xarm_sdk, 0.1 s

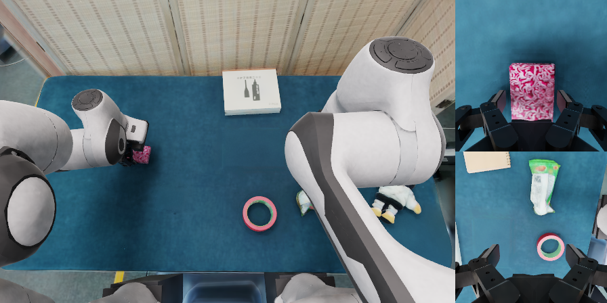R 328 -252 302, -2 0 -100, -100 -2 2, 85. L 477 266 29, 0 0 -100, -99 15 0, 68. Camera 127 -46 882, 36 0 -93, -5 -100 -2
right.set_servo_cartesian([327.6, -251.5, 302.3, 178.7, 0.0, -89.1])
right.set_gripper_position(849)
left.set_servo_cartesian([477.3, 265.8, 28.9, 179.9, 0.1, -98.6])
left.set_gripper_position(680)

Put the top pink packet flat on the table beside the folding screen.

left.set_servo_cartesian([477.3, 265.5, 28.8, 179.9, 0.1, -98.7])
left.set_gripper_position(639)
